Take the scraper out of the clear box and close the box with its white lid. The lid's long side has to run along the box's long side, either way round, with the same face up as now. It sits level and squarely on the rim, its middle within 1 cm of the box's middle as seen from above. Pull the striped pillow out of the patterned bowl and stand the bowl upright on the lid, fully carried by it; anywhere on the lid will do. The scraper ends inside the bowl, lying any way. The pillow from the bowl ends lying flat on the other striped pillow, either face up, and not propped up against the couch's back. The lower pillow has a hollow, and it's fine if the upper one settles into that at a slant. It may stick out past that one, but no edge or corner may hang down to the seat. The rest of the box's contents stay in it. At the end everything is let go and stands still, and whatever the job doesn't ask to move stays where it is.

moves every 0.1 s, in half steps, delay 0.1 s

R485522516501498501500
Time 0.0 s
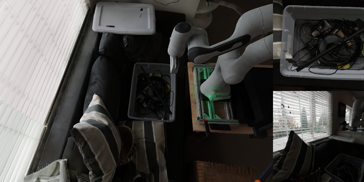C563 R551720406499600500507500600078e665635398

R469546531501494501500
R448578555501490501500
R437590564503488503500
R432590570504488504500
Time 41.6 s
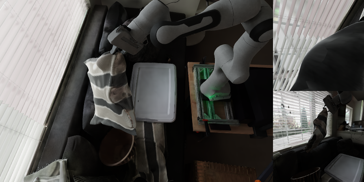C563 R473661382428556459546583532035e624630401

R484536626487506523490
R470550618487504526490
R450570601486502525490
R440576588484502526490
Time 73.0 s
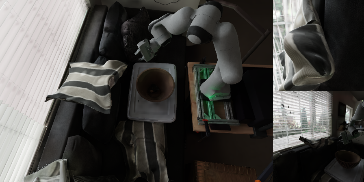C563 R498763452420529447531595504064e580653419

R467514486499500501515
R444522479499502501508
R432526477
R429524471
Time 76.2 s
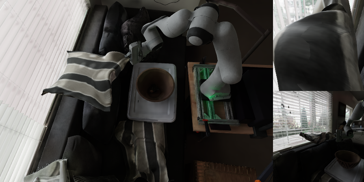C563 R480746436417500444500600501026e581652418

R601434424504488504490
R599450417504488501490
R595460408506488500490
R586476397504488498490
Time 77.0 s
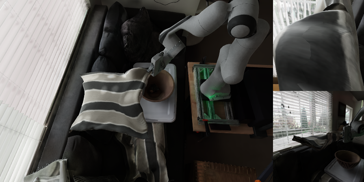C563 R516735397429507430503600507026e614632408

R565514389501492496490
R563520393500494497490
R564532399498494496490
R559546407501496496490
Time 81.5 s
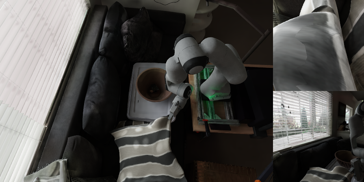C563 R555805345446525419522596515025e563673389

R503512500
R503510500
R503508500
R503508500
R500506500
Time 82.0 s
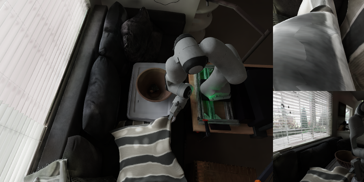C563 R555805345446526420523596516025e563673390

R500506500
R500506500
R500506500
R500506500
R500506500
R500506500
R500504500
R500504500
R500504500
R500504500
R500504500503500500540
R500504500503500500540
R500504500501500499540
R499494499496500502530
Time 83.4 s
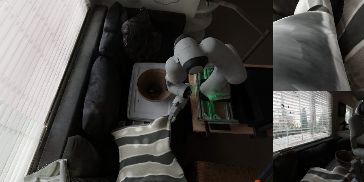C563 R556807346447529420524595518058e563674390

R500498500499500501512
R500498503500500500508
R501500501
hold
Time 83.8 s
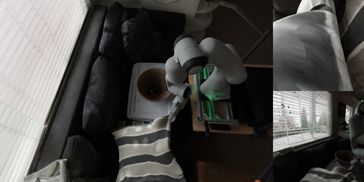C563 R556806345447528420524596517078e563674390

hold
R502494515
R505490531
R509484551
R512482559
R507454555501496501500
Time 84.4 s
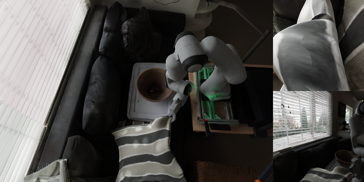C563 R557805352447528420524595518078e565670393

R500428548506492503500
R492396533511488502500
R488386522516488501500
R488382516516486501500
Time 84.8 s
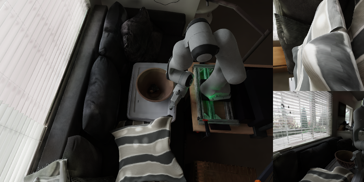C563 R556789362450531419521595524078e577654397

R487382518516486501500e670390520
R492432515508492500500
R500480506
R507516495
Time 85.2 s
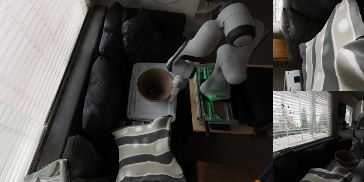C563 R554770365456538419518593533078e604635400

R500508497
R494496500
hold
hold
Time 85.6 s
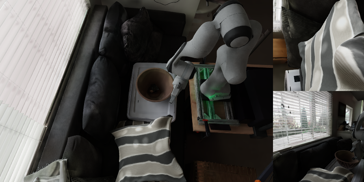C563 R554771364456537418518593533078e602636400

hold
hold
hold
hold
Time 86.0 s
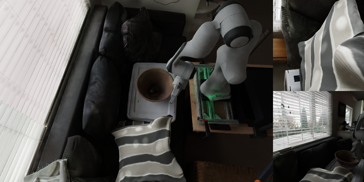C563 R554771364456538418518593533078e602636400

hold
hold
hold
hold
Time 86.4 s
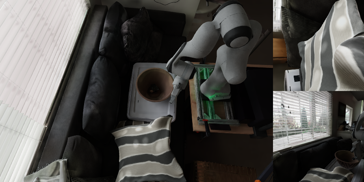C563 R554771364456538418518593533078e602636399

hold
hold
hold
hold
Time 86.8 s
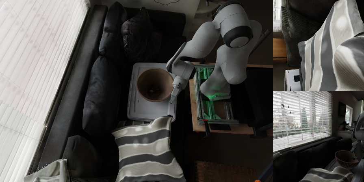C563 R554771364456537418518593533078e602636399

done
